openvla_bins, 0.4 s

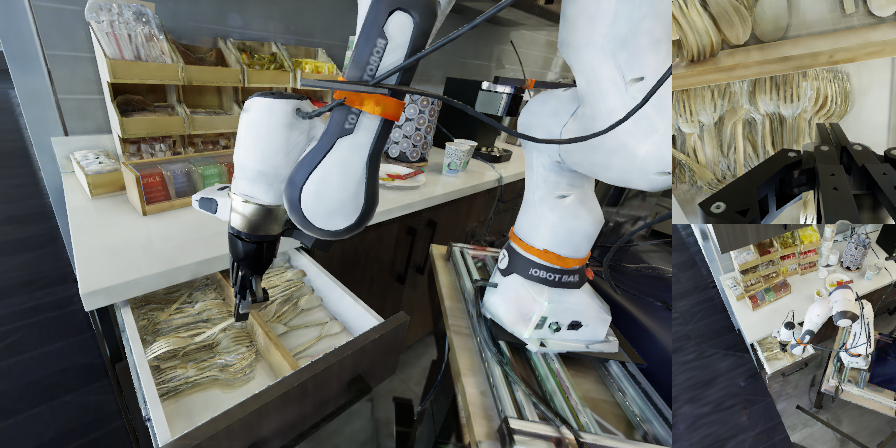R -155 145 532, -25 88 40, 48 47 -74, 6. Camera 361, 9 -89 -46

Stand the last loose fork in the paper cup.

129 129 128 129 130 127 0
